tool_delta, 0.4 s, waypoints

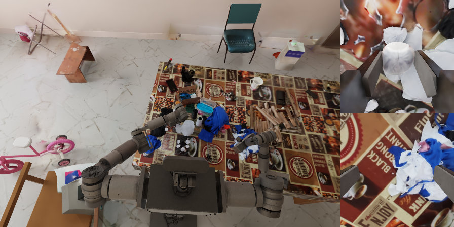R 491 1201 467, 2 96 28, 80 -18 57, 80. L 62 1281 671, 0 100 8, 88 -4 47, 33. Camera 1331, 0 86 52, 100 0 0

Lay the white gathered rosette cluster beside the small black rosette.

R500500500500500500500 L388493503495496512489
